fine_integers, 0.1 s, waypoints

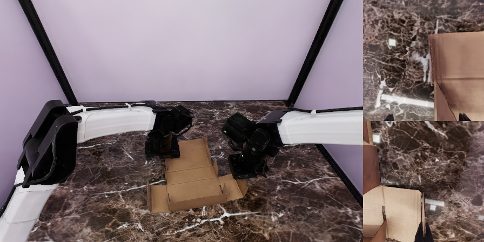R 259 -182 46, 15 5 -99, 16 -99 -3, 1. L 354 78 29, 25 10 -96, 14 -99 -6, 63. Camera -87 1 580, 76 0 -65, 0 -100 -1
25859,-18206,4619,-30805,-2440,-2342,86,35368,7781,2902,-30273,-1938,-3983,6338

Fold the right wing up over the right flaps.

25859,-18196,4619,-30782,-2371,-2434,0,35304,6572,3241,-30210,-1923,-4065,5228
